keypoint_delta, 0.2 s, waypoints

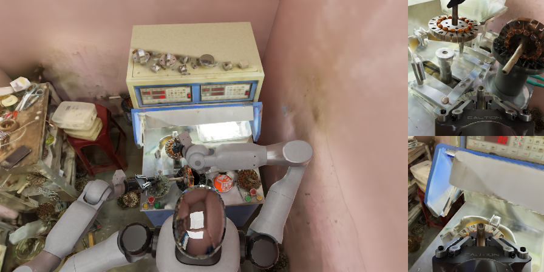R -118 1023 581, -38 69 62, 85 0 52, 13. L -204 1124 422, 68 61 40, 60 -14 -79, 13. Camera 1263, 2 86 52, 100 -2 0

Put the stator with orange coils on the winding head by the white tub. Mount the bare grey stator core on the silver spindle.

R502479497510496510489496497 L496483498489501517504495497
